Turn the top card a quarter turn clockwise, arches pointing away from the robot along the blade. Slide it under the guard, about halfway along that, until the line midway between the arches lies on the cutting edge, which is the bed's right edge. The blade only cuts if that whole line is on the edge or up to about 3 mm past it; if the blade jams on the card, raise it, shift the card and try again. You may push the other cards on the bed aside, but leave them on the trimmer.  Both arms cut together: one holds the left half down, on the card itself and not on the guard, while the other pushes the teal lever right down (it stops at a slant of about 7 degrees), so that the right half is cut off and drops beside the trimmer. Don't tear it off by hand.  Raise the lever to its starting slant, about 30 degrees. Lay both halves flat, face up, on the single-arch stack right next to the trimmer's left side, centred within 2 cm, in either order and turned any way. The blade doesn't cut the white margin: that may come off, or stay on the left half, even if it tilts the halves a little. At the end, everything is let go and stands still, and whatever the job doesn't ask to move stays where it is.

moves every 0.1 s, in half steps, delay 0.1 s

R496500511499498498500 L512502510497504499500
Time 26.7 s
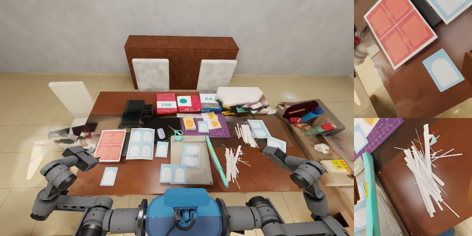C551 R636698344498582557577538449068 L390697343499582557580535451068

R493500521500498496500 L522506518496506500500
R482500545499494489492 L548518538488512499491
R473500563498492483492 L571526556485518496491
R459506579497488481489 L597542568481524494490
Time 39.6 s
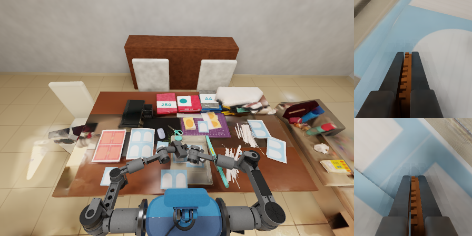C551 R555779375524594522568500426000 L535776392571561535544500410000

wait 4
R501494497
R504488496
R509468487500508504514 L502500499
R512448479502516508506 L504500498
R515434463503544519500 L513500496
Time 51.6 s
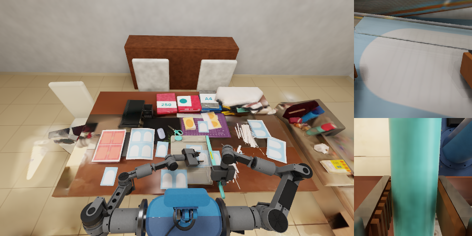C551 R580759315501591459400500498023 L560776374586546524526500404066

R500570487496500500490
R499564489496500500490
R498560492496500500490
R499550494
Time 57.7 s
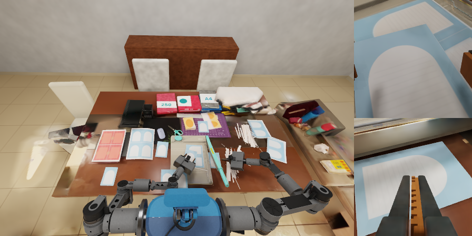C551 R600776370420551530535500594000 L536769371546550573585501447067

R493506508 L504504504
R486510516 L508510512
R470520526 L514520520
R460528536 L521528523
R456528538499498503500 L515526517
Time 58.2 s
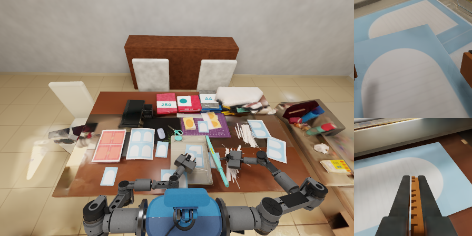C551 R596779374420552531536499593000 L538772375545550573585501447067

R458528537 L512522510
R471526523 L505516506
R485520510 L503508501
R495514503 L500504504498504501500
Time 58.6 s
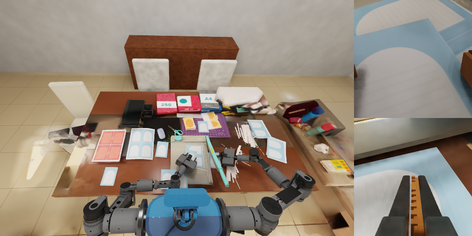C551 R589785380419551530535500594000 L540776377546550574585501447067

R499510498 L498502510498506501500
R499504489 L498500519498508501500
R500502482500498500500 L498500523498512501500
R503502479 L496500527498512501500
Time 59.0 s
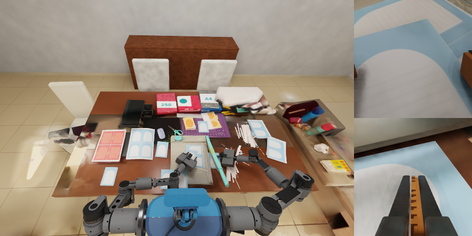C551 R588787380419551530535500594000 L541776379550551570581500441067

R501500475 L496500527496512502500
R503500474500498500500 L495500525496512502500
R503502474 L491502527498512501500
R503500474501498502500 L490500525498512501500
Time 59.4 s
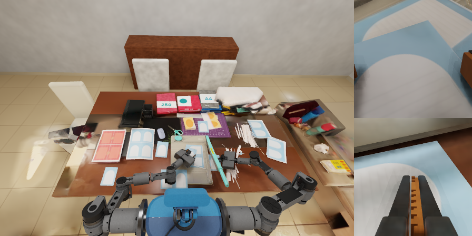C551 R588787375419550529534500594000 L540776385556553564575500434067

R503500474 L488500526496514502500
R503502474 L487502527497516504500
R504502476500498500500 L486502525496514502500
R503500474 L481500521496516502500
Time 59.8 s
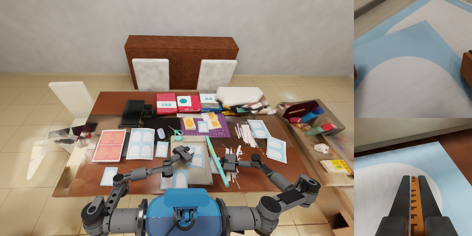C551 R589787369418550529532499595000 L538776390562555556567501426067

R502502472 L479500520497518504500
R503502474498498501500 L478502518495518503500
R504500476 L477500512495518503500
R503500474500498500500 L475500508496518502500
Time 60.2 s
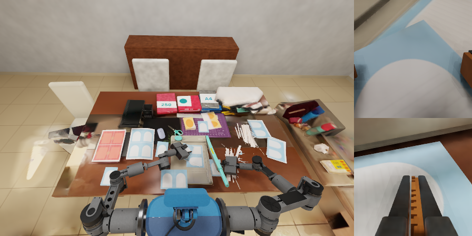C551 R589787364417549527531500595000 L534776393568558545555501417067

R503502474 L477500503498518501500
R503502474501498502500 L477500498497516499500
R503502474 L477500498499516498500
R501500475 L484500499498512496500
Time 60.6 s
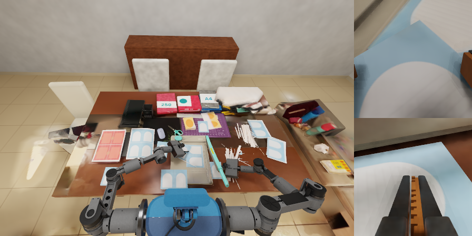C551 R589787358416548526530499596000 L529776394573559535543501410067

R503502474500498500500 L491500500498506496500
R503502474
R502502472
R502502477498498501500
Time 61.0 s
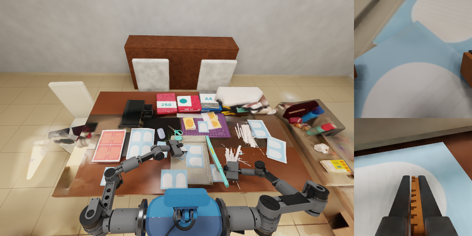C551 R589787353416548525529499596000 L527776394575558532539500408067

R501500479
R502500486
R504502494
hold
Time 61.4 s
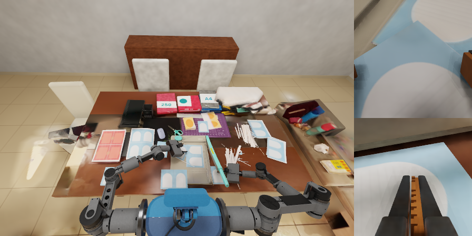C551 R590787349416548524528500596000 L527776394575558532539500408067

hold
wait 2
R499500494 L502492499
R499500489 L501484497499500503500
R502502481 L504482491496496506490
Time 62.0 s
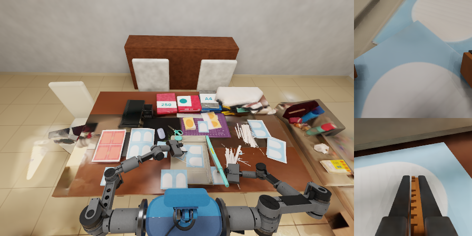C551 R590787348416548524527500596000 L527776394575558532539500408067

R503502474 L510480484496494509490
R504502471 L515490477494494514481
R501500470500498500500 L518498473491490518483
R501500470 L521498470493490517479
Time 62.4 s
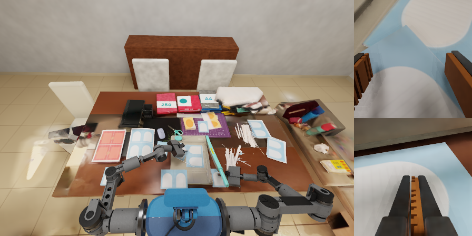C551 R590787343415548524527500596000 L528774390568566532545498410044

R503500470 L519498470493492517483
R503502470500498500500 L521500470491492518479
R501502470 L519500470490490516483
R503502470 L518504473493492513490
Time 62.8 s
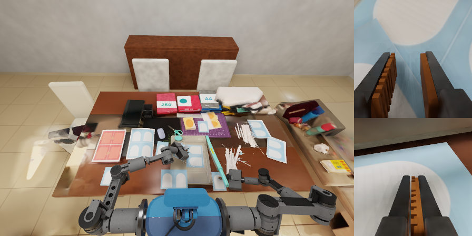C551 R590787336415547523526499597000 L532774383556577532551499414013

R503500470498498501500 L514508479496494511494
R503500470 L508516489498498505495
R503502470 L503522496
R503502470501498502500 L494516501498498501500
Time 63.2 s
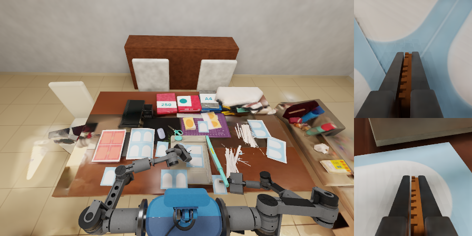C551 R590787330414547522525500597000 L535776380550581532554500416000

R503502470 L489510505497498504500
R502496477 L479506506496500504500
R503490483 L469504504495500507500
R508472489495504503514 L463504503495500507500
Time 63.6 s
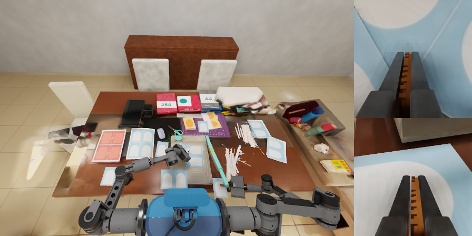C551 R591786324414546521524499597000 L532778381548583530554500416000

R515456495491506504506 L463504498495500507500
R526450489472522516504 L463502498496498506500
R538448481453538526506 L463502498
R542460472440548537513 L468500498
